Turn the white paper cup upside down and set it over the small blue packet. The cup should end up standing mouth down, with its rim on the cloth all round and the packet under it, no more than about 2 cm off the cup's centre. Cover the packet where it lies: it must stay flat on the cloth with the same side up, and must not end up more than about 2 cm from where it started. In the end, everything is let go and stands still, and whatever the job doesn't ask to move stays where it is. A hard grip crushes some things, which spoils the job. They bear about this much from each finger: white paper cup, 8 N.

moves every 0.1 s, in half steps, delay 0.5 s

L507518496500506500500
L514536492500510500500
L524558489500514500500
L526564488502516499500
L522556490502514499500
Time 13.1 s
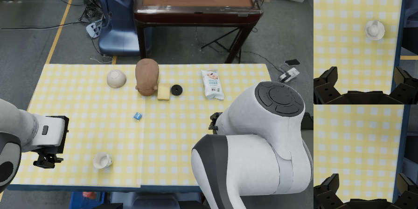C567 R550643277501600499505499400085e553557160 L424642275500600500502500400085e428557157

L522558490500516500500
L526560490500518500500
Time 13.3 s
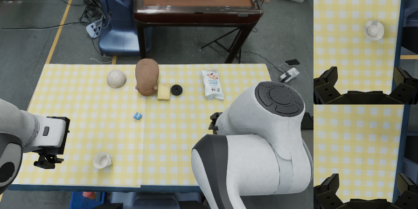C567 R550643277501600499505499400085e553557160 L425644275500600500499500400085e427557157

L527558492500514500500
L523558491502514499500
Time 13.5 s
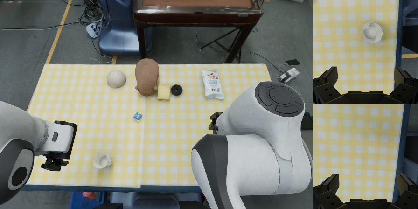C567 R550643277501600499505499400085e553557160 L428650273500600500494500400085e427557157

L520560490500516500500
L520560490499514498500
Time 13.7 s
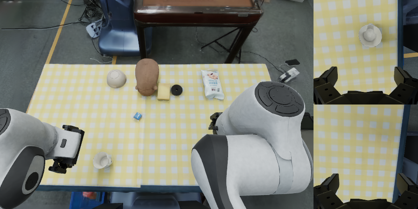C567 R550643277501600499505499400085e553557160 L430657271500600500486500401085e426556158

L517556495499514498500
L511546501502512499500
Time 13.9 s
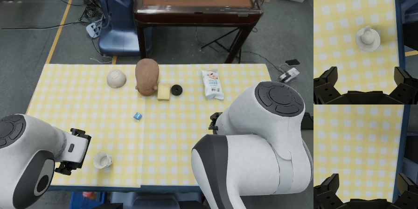C567 R550643277501600499505499400085e553557160 L432662271499600500482500402085e425556159

L508544498502510499500
L506536498500508500500
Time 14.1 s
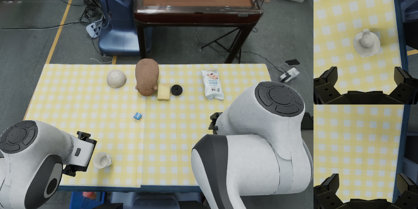C567 R550643277501600499505499400085e553557160 L434668270499600500476500403085e425555162

L506526498500506500500
L504520501500506500500
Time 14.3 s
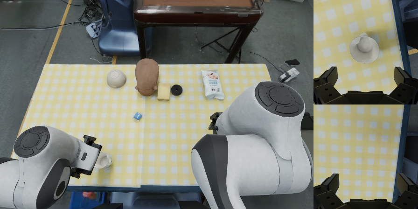C567 R550643277501600499505499400085e553557160 L437675268500600500470499405085e424553166

L502518501
L500516500500504500500
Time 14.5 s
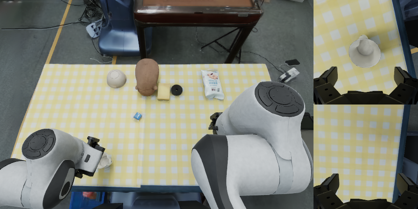C567 R550643277501600499505499400085e553557160 L437679268500600500467500406085e424552169

L501516502
L500516500500504500500
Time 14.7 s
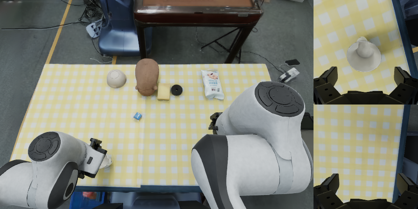C567 R550643277501600499505499400085e553557160 L438682268500600500464500407085e425551173

L501516502500506500500
L501512502
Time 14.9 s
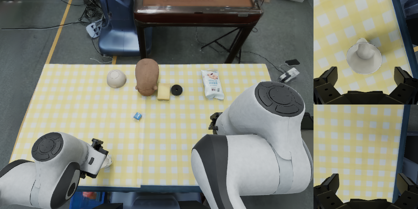C567 R550643277501600499505499400085e553557160 L438684268500600500463500407085e425551175

L501506502
hold
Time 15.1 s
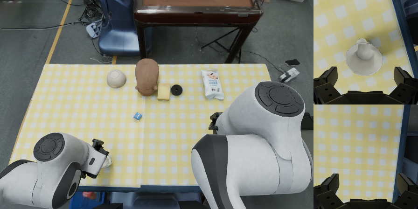C567 R550643277501600499505499400085e553557160 L438685268500600500462500408085e425550177

hold
hold
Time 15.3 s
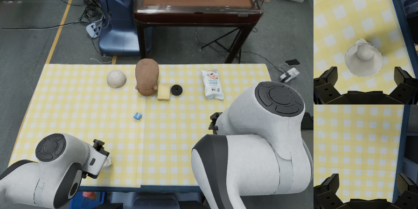C567 R550643277501600499505499400085e553557160 L438687268500600500460499408085e425550178

L501524502
L502548501
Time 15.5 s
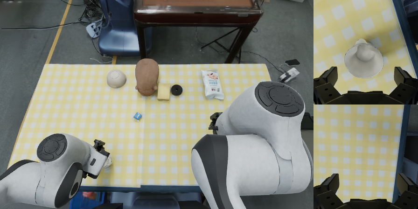C567 R550643277501600499505499400085e553557160 L438688268500600500459499409085e425550180

L502560501
L501548504
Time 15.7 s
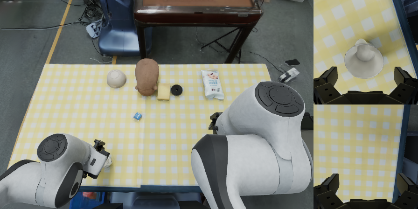C567 R550643277501600499505499400085e553557160 L438688268500600500459500409085e425550180

L501532504
L501518502
L501516502
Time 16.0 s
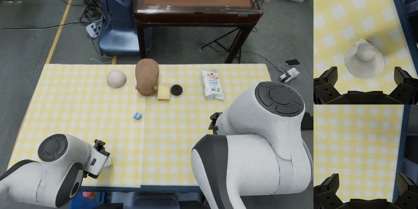C567 R550643277501600499505499400085e553557160 L438691268500600500459500409085e426549183

L501514504
L501520502
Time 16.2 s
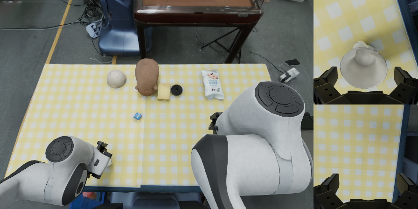C567 R550643277501600499505499400085e553557160 L438697268500600499459499409085e427549192

L501520502
L501512502
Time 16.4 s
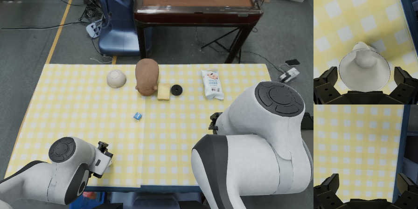C567 R550643277501600499505499400085e553557160 L439700268500600500459500409085e428549196

L501510502
L501512502
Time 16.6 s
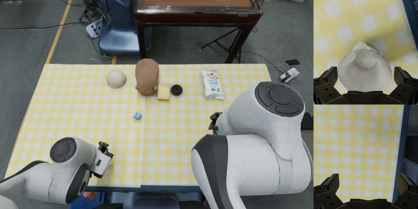C567 R550643277501600499505499400085e553557160 L439701268500600500459500409085e428549200

L501514502
L501510502
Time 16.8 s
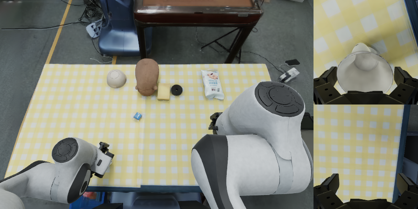C567 R550643277501600499505499400085e553557160 L439703268500600500459500409085e428549202

L499502502
hold
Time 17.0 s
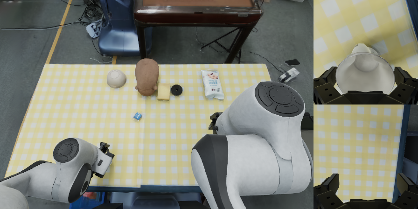C567 R550643277501600499505499400085e553557160 L439704268500600500459500409085e429550204

hold
hold
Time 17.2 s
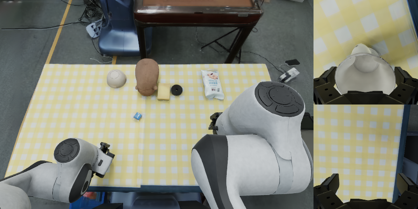C567 R550643277501600499505499400085e553557160 L439705268500600500459500409085e429550205

hold
L499500498500500500482
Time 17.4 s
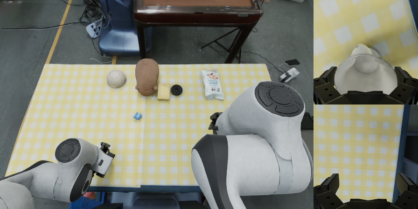C567 R550643277501600499505499400085e553557160 L439706269500600500459500409085e429550207

L499500498500500500482
L499500498500500500485
L500498500500500500495
R485502506499500504500 L502488499
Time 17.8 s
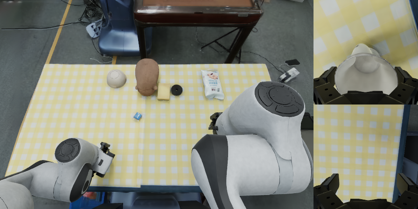C567 R550643277501600499505499400085e553557160 L439706269500600500459500409085e429550207

R471506515500500506500 L502476499
R450510527499500511500 L502458499500498492500
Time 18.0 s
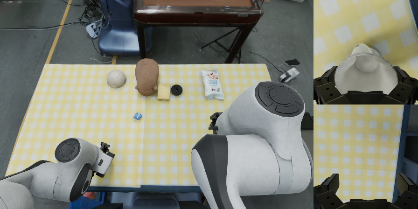C567 R550643277501600499505499400085e553557160 L439706269500600500459500409077e429550207

R437512533500502515500 L501448498498496486500
R453508524501500510500 L501464496496498487500
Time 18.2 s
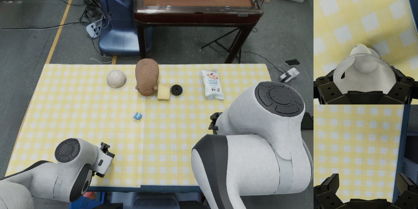C567 R550643277501600499505499400085e553557160 L439706269500600500459500409067e429550207

R457508523501500510500 L502464499494496481500
R447508526499502513500 L505460503494494473500
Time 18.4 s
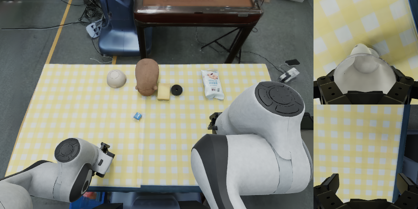C567 R548643278499600499505499400085e553556161 L439705269500600500459500409067e429550204

R453508526499500511500 L506462505495496476500
R455510525498500509500 L504462505495496476500
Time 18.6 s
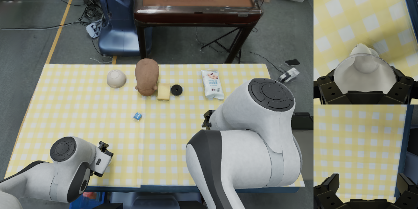C567 R543644280495600498505499400085e554555164 L439700269503600500460501408067e427549198

R448508528499502513500 L505462511494496473500
R452508522499500511500 L502464514497496476500
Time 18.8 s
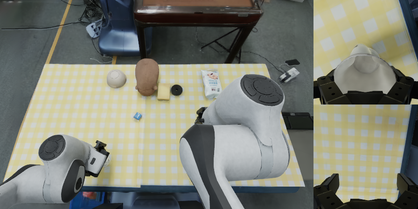C567 R538645283491600499505499400085e554554167 L438696268507600498461501408067e425549191

R455512525499500511500 L501462516495496476500
R448508528500502515500 L506466521494494473500
